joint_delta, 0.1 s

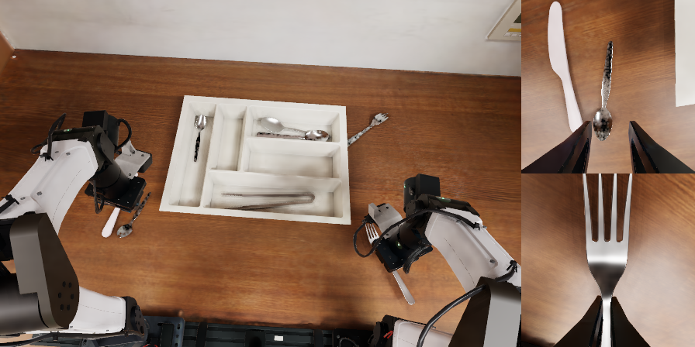R joints -8 79 38 -51 0 -36, 183 -275 34, -6 1 -100, 46 -89 -3, 8. L joints 10 88 59 -58 -1 24, 258 300 80, 0 1 -100, -24 -97 -1, 33. Camera -6 7 794, 45 1 -90, 6 -100 2

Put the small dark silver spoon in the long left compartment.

R501478538470498501492 L511502494503509520501
